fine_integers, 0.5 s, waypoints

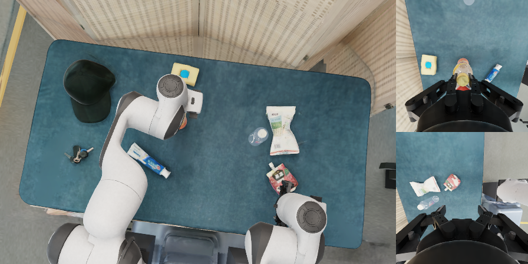R 337 -249 322, 3 0 -100, -100 3 -3, 85. L 603 126 220, -2 0 -100, -100 -1 2, 29. Camera 378 21 1486, 13 2 -99, 14 -99 0
33684,-24903,32152,-21707,22382,-288,8497,60276,12619,21989,22297,-21993,-226,2856

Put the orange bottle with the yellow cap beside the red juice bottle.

33682,-24903,32150,-21708,22382,-287,8498,60972,12495,21103,22356,-22084,-12,5246
